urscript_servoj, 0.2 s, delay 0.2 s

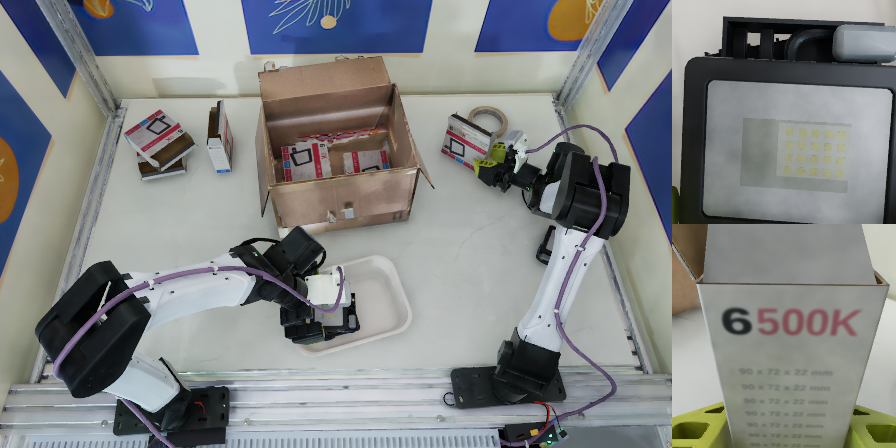R joints -25 138 71 45 -70 -22, 509 -366 40, 68 72 -14, 73 -68 1, 37. L joints -52 87 45 -27 13 37, 164 37 47, 4 -41 -91, -100 -2 -3, 91. Camera -175 18 942, 51 -3 -86, -7 -100 -1
servoj([-0.4318, 2.4112, 1.2308, 0.7814, -1.2222, -0.3920]) # right
rq_move(154) # right
servoj([-0.9012, 1.5110, 0.7860, -0.4783, 0.2254, 0.6380]) # left
rq_move(4) # left

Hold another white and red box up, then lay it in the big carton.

servoj([-0.4332, 2.3637, 1.2142, 0.7118, -1.2231, -0.3966]) # right
rq_move(185) # right
servoj([-0.9279, 1.4501, 0.8696, -0.6623, 0.1936, 0.6559]) # left
rq_move(59) # left
